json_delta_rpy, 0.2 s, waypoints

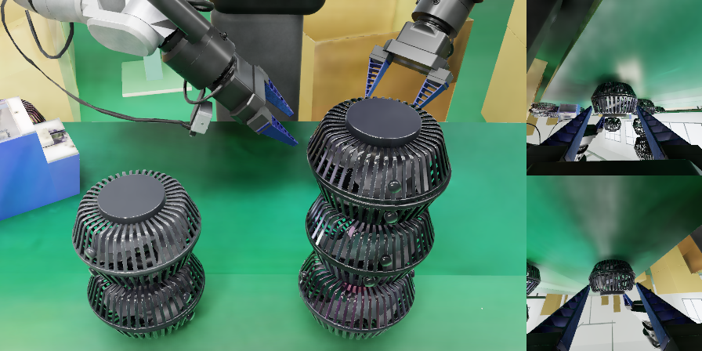R 235 39 95, -2 66 -75, -100 -4 0, 86. L 156 218 90, 51 -46 -73, 67 74 0, 85. Camera 976 -3 596, -77 0 -63, 0 100 0

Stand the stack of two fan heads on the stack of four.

{"right": {"position": {"x": 1.4, "y": 4.6, "z": -4.9}, "rotation": {"roll": 0.1, "pitch": -0.1, "yaw": 1.0}, "grip": 0.82}, "left": {"position": {"x": 2.2, "y": -1.2, "z": -4.9}, "rotation": {"roll": 0.6, "pitch": -0.1, "yaw": 0.4}, "grip": 0.83}}
